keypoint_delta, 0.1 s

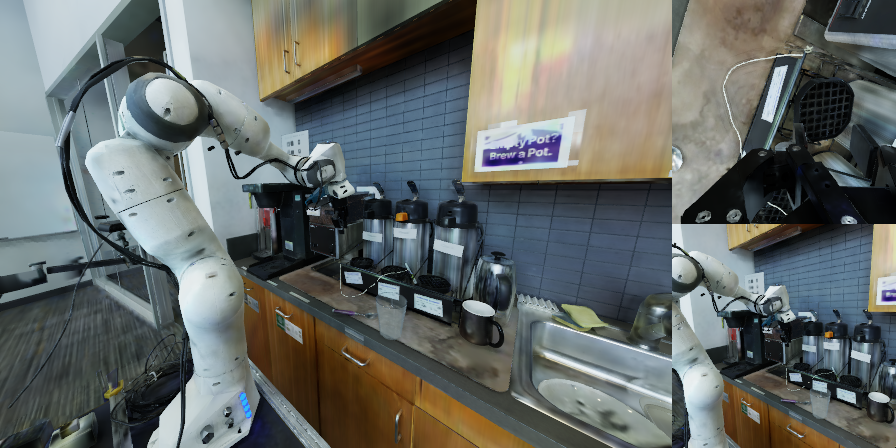R 26 185 858, 15 93 33, 33 -36 87, 39. Camera 625, 0 19 98, 100 2 0

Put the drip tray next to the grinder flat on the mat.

R551580512465497484456523461
